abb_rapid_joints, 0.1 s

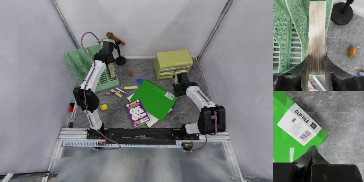R joints 7 80 53 -38 0 0, 289 -264 81, 42 6 -91, 13 -99 0, 0. L joints -14 108 111 -45 -28 -23, 495 248 263, 76 29 -59, 36 -93 1, 22. Camera -165 7 948, 49 3 -87, 1 -100 -3
T_ROB_R: MoveAbsJ [7.4,80.0,53.5,-38.5,0.2,0.4], vmax, fine, tool0;
T_ROB_R: g_MoveTo 0.0;
T_ROB_L: MoveAbsJ [-14.3,107.8,111.4,-45.2,-27.9,-22.6], vmax, fine, tool0;
T_ROB_L: g_MoveTo 22.5;

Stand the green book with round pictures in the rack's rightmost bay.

T_ROB_L: MoveAbsJ [-13.0,109.9,105.7,-35.6,-25.7,-20.8], vmax, fine, tool0;
T_ROB_L: g_MoveTo 0.0;
